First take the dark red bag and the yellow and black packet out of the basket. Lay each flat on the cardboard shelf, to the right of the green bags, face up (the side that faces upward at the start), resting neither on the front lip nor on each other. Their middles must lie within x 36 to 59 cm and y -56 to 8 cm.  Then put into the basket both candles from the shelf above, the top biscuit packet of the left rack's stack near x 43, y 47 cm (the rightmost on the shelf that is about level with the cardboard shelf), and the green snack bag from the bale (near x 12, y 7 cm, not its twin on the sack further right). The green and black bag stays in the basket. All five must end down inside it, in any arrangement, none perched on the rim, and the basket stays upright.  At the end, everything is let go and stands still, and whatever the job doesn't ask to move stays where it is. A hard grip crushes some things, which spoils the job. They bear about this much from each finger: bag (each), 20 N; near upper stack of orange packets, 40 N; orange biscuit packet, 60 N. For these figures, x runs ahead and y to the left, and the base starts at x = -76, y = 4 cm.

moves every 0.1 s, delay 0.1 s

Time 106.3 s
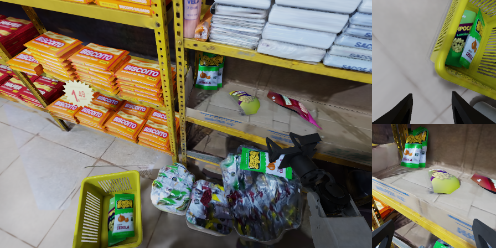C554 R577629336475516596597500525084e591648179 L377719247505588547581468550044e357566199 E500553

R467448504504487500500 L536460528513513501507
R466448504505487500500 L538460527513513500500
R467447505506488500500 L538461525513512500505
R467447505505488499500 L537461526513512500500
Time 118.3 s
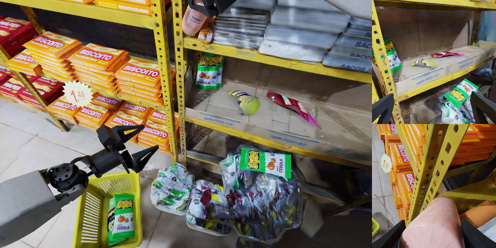C554 R507541369444549567567478571059e636530290 L476611320582499557557500418083e361583211 E500553

R495506493498498500500
R493509490497497500500
R493511491496497500500
R494505491496497500500
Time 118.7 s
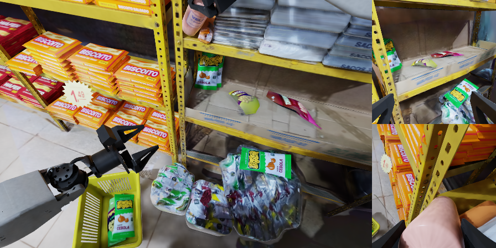C554 R507541369445549567567478571059e636529289 L476611320582499557557500418083e361583211 E500553

R495499489497496500500
R497492486497497500500
R498487483497497499500
R498479475498497500500
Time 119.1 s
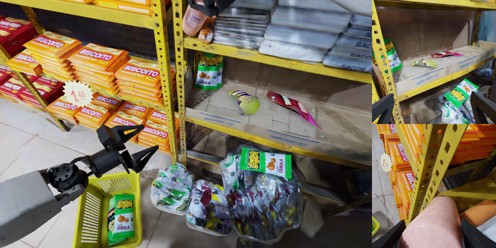C554 R508541369446551567567478571059e636528289 L476611320582499557557500418083e361583211 E500553

R497473469499496501500
R493477462500496502500
R495485461e508485488
R497492472e506486490
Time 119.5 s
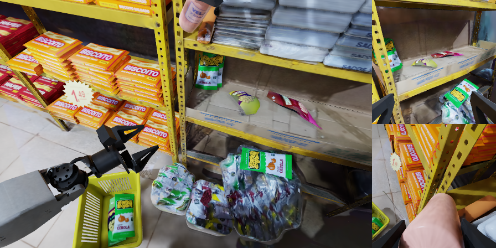C554 R508533358444552564566481573059e638524286 L476611320582499557557500418083e361583211 E500553

R495498472500498500500
R492502469499499500500
R492508468
R488518472496497500500
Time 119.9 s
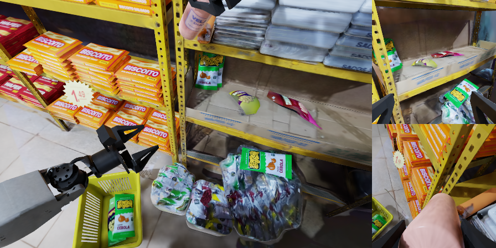C554 R507534347445553564566481573059e640521284 L476611320582499557557500418083e361583211 E500553

R489526480495498499500
R490534484494499498500
R488537484493499498500
R486540486492498499500
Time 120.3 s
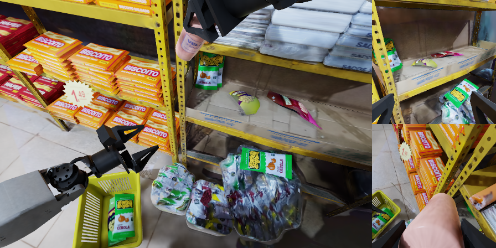C554 R505543341446558561566484573059e639522284 L476611320582499557557500418083e361583211 E500553

R487539487492498499500e491520513
R491525490495498499500e494517510
R491527491495498499500
R490533489494498498500
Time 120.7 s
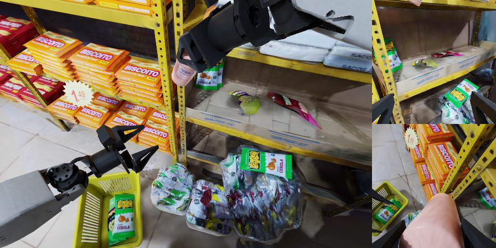C554 R501556337447565555565490575059e636527289 L476611320582499557557500418083e361583211 E500553

R488536487493499498500
R489526488494498499500
R489525489495498500500e493518509
R489532489493498499500e492523510
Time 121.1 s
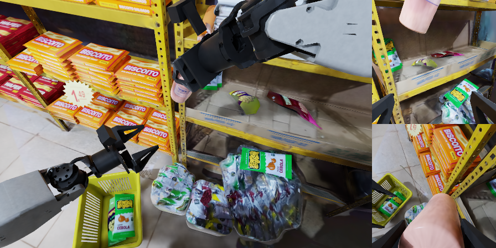C554 R499567335449570550565493575059e633531292 L476611320582499557557500418083e361583211 E500553

R489538488492499499500
R491530489494498499500
R490527488494498499500
R489528489494498499500
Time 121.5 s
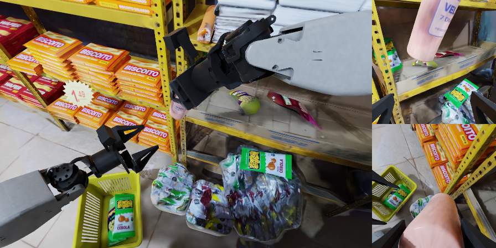C554 R497580333451575545566498575059e631537295 L476611320582499557557500418083e361583211 E500553

R488532489493499499500
R490525489494498500500e492521507
R492523490495498500500e494522506
R492520491495499500500
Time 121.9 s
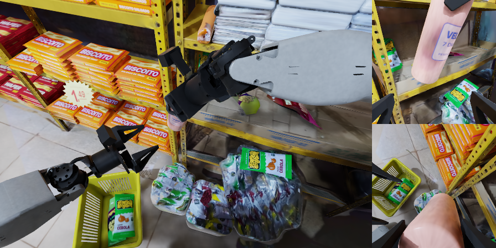C554 R494589330453579539565501576059e627541298 L476611320582499557557500418083e361583211 E500553

R494520493496499499500
R492513492497498501500
R492511492497498501500
R494511493497499500500
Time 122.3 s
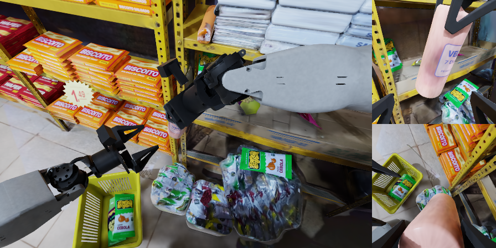C554 R494595329455581537566503575059e626546299 L476611320582499557557500418083e361583211 E500553

R494509493497498500500
R493507492498498501500e497512502
R495508493e498513501
R494509493498498501500
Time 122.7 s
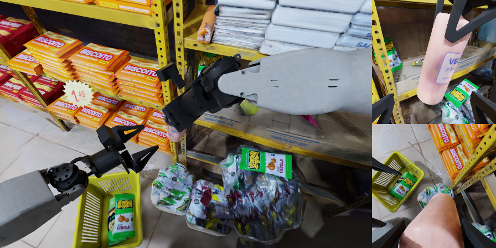C554 R492598329455582536566504575059e625548299 L476611320582499557557500418083e361583211 E500553

R495509492497498500500
R495503494
R495499495
R496498496
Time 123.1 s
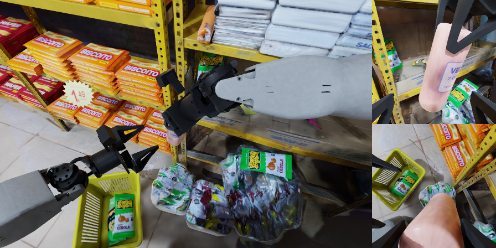C554 R492601328455583534566505575059e624550300 L476611320582499557557500418083e361583211 E500553

R496498496
R497499497
R498500497
R499501498
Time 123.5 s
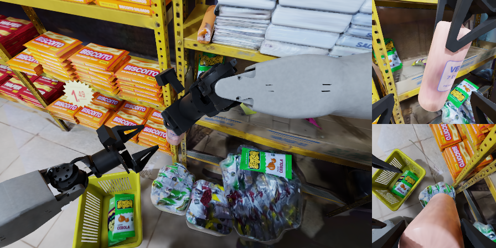C554 R492600328455583534566505575059e624550300 L476611320582499557557500418083e361583211 E500553

hold
hold
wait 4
L509502502507502502500
L517503504514503505500
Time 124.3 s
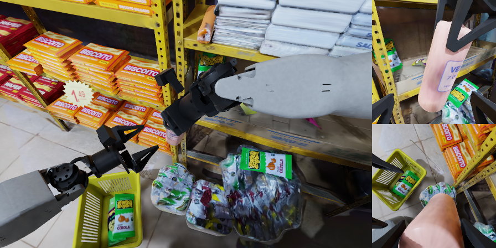C554 R492600328455583533566506575059e624550300 L476611320582499557557502418083e361584211 E500553

L523502507515503505500
L522500508513502504500
L513498507509501502500
L510499507504500500500
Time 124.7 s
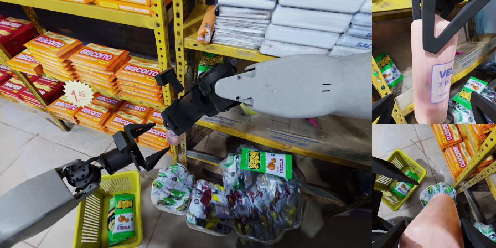C554 R492600328455583533566506575059e624550300 L485611322585495552552524418083e367597213 E500553

L510501507
L510501507
L507498504
L505500504
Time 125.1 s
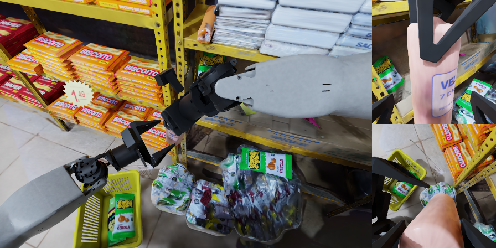C554 R492600328455583533566506575059e624550300 L488611324585494553552524418083e370602215 E500553

L505502504
L506502504
L507500504
L507501504
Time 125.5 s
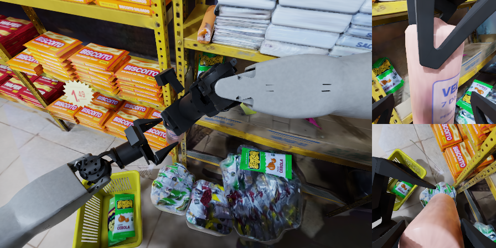C554 R492600328455583533566506575059e624550300 L490611326585494553552524418083e372605216 E500553

L504501503500500500493
L502501501500500500493
L500502500500501500486
L500502500500501500486
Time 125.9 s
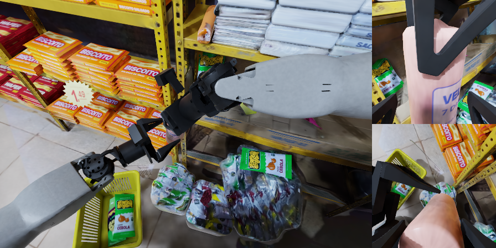C554 R492600328455583533566506575059e624550300 L492611327585495552552524418072e373607217 E500553

L500502500500500500486
L500502500500499500486
L500501499500500500486
L499501501500500500486
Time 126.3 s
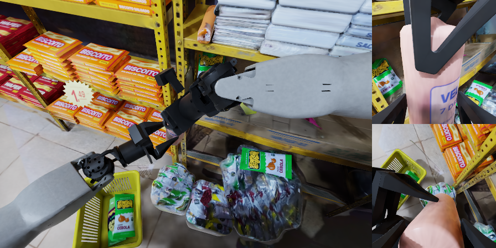C554 R492600328455583534566505575059e624550300 L492611327585495552551524418054e373607217 E500553

L500501501500500500493
L500502500500500500493
L500501500500500500493
hold
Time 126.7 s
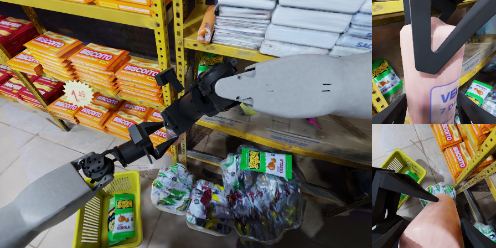C554 R492600328455583534566505575059e624550300 L492611327585495552551524418054e373607217 E500553

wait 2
R500501500500500500518
R500501500500500500518
R500502500500500500512
R501504499 L500498500
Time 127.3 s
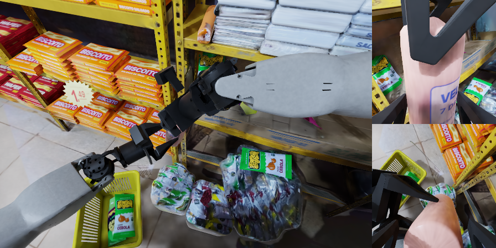C554 R491599328454582534566505575075e624550300 L491613327585497552551524418054e373607217 E500553

R501504499 L500497500
R500503500
R502489497 L490510496
R505476494501500501500 L480521493
